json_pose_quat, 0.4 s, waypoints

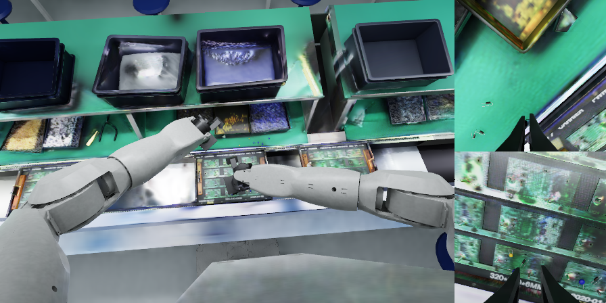R 382 1 43, 8 10 -99, 20 -98 -8, 19. L 588 115 54, 21 -2 -98, -77 -62 -15, 5. Base. Head -6 68. Camera 166 53 944, 38 -3 -92, -9 -100 0
{"right": {"position": [0.382, 0.001, 0.043], "rotation": [0.045, -0.993, -0.100, -0.047], "gripper": 0.019}, "left": {"position": [0.588, 0.115, 0.054], "rotation": [0.036, -0.896, 0.432, -0.097], "gripper": 0.005}, "base": [0.000, 0.000, 0.000], "head": [-0.099, 1.185]}

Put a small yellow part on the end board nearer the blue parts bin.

{"right": {"position": [0.504, -0.081, 0.048], "rotation": [0.008, -0.996, -0.038, -0.084]}, "left": {"position": [0.482, 0.106, 0.054], "rotation": [-0.009, -0.960, 0.271, -0.064], "gripper": 0.000}}
